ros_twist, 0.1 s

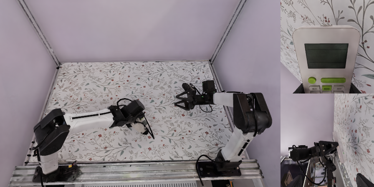R 327 -223 139, 1 100 -6, 2 -6 -100, 76. L 270 -5 77, 44 -35 -83, -42 74 -53, 55. Camera -116 -2 889, 55 -2 -83, -3 -100 1

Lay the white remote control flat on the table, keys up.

right_twist: {linear: {x: 0.000, y: 0.000, z: 0.000}, angular: {x: 0.00, y: 0.00, z: 0.00}}
right_gripper: {position: 0.076}
left_twist: {linear: {x: -0.028, y: -0.014, z: -0.005}, angular: {x: 0.64, y: 0.79, z: -0.05}}
left_gripper: {position: 0.014}
